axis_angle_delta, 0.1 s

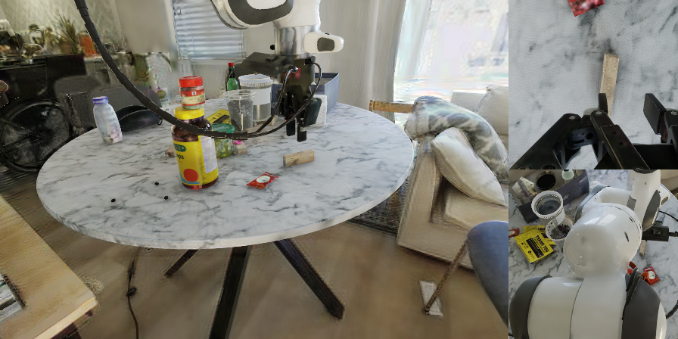R 609 -356 70, 3 1 -100, 45 90 2, 41. Camera 92 -649 280, 69 57 -45, 61 -79 -6

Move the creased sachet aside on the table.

position: 0.4 3.5 1.5; rotation: 0.09 -0.14 0.99 11.7; gripper: 4.1
